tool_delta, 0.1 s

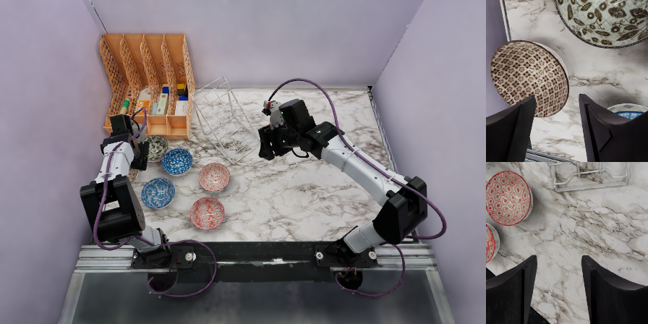R 83 756 472, -54 72 43, 77 21 61, 51. L -393 864 467, -25 89 37, 96 26 3, 51. Camera 961, 0 87 49, 100 0 0

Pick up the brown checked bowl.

R540493486509508479499 L495503519500501500499
